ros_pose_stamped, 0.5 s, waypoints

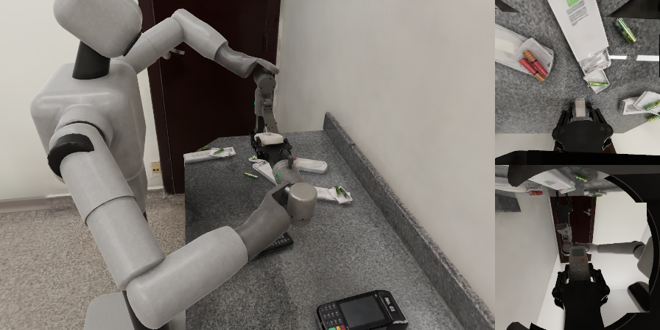R 409 -48 206, -1 100 3, -100 -1 0, 49. L 462 221 13, 0 0 -100, -100 -3 0, 33. Camera 190 -812 666, 17 81 -56, 98 -20 1
right_pose: {position: {x: 0.4085, y: -0.0484, z: 0.2062}, orientation: {x: -0.494, y: 0.491, z: 0.509, w: 0.505}}
right_gripper: {position: 0.0488}
left_pose: {position: {x: 0.4623, y: 0.2212, z: 0.0133}, orientation: {x: -0.719, y: 0.695, z: 0.001, w: 0.001}}
left_gripper: {position: 0.0335}

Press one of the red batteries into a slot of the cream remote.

right_pose: {position: {x: 0.4084, y: -0.0484, z: 0.2062}, orientation: {x: -0.494, y: 0.492, z: 0.508, w: 0.505}}
right_gripper: {position: 0.0296}
left_pose: {position: {x: 0.4686, y: 0.2151, z: 0.0532}, orientation: {x: -0.733, y: 0.680, z: -0.017, w: -0.008}}
left_gripper: {position: 0.0347}
